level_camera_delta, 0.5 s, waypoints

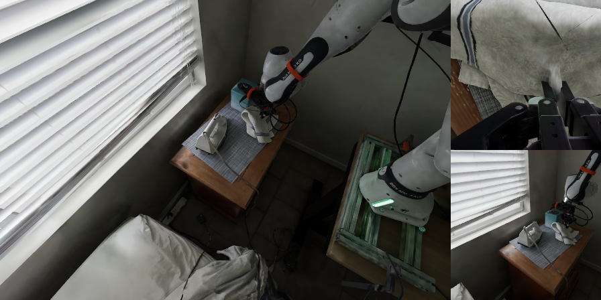R 191 738 652, -1 100 0, -56 0 83, 9. Camera 818, 0 86 52, 100 0 0

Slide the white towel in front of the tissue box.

R502511511500500498491
